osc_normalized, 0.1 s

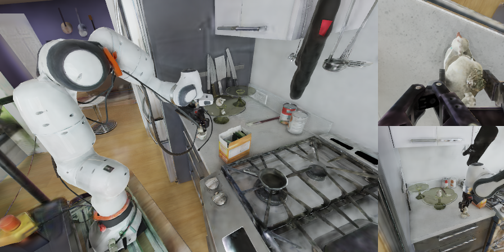R 543 56 71, 14 -1 -99, 7 100 0, 49. Camera 50 -480 589, 50 66 -56, 75 -65 -10

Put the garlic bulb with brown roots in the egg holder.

[0.000, 0.000, -0.008, 0.000, 0.000, 0.000, 0.79]
